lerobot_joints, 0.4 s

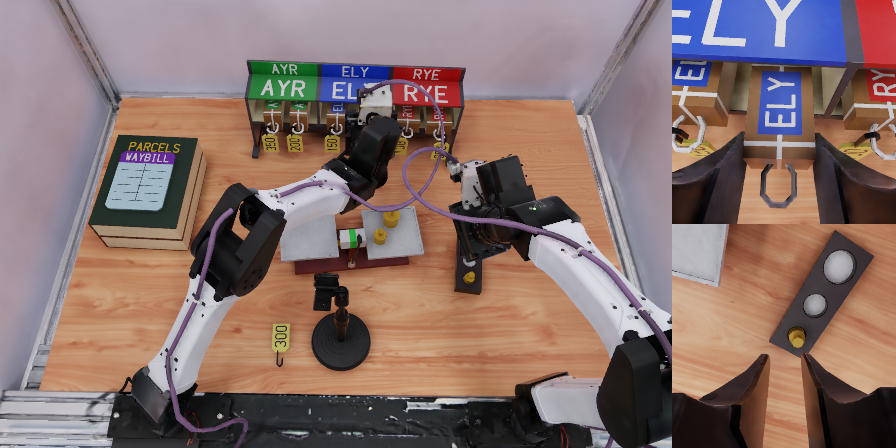R joints 18 76 56 -42 -3 -3, 280 -214 130, 45 18 -87, 37 -93 0, 25. L joints -42 136 103 12 -39 -14, 546 -36 129, 96 -1 -27, 0 -100 2, 44. Camera -164 16 965, 50 1 -86, 2 -100 0
{"right_j1.pos": 17.7, "right_j2.pos": 75.9, "right_j3.pos": 56.3, "right_j4.pos": -41.7, "right_j5.pos": -2.8, "right_j6.pos": -2.9, "right_grip.pos": 28, "left_j1.pos": -41.5, "left_j2.pos": 135.6, "left_j3.pos": 103.2, "left_j4.pos": 12.2, "left_j5.pos": -38.9, "left_j6.pos": -13.8, "left_grip.pos": 49}

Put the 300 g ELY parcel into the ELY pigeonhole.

{"right_j1.pos": 17.7, "right_j2.pos": 75.9, "right_j3.pos": 56.3, "right_j4.pos": -41.7, "right_j5.pos": -2.8, "right_j6.pos": -2.9, "right_grip.pos": 29, "left_j1.pos": -39.6, "left_j2.pos": 141.7, "left_j3.pos": 113.8, "left_j4.pos": 8.0, "left_j5.pos": -37.6, "left_j6.pos": -11.8, "left_grip.pos": 34}
